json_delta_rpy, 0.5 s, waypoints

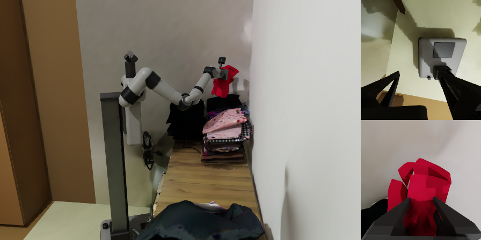R 675 128 469, 64 73 -24, 75 -67 -1, 36. L 154 247 -221, 6 -1 -100, 0 -100 1, 89. Base. Camera -153 -1857 919, 24 91 -34, 97 -25 0

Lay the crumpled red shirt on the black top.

{"right": {"position": {"x": 26.3, "y": 73.5, "z": -56.9}, "rotation": {"roll": -4.8, "pitch": 4.6, "yaw": -6.0}, "grip": 0.00}, "base": {"forward": 0.0, "left": 0.0, "turn_left": 0.1}}
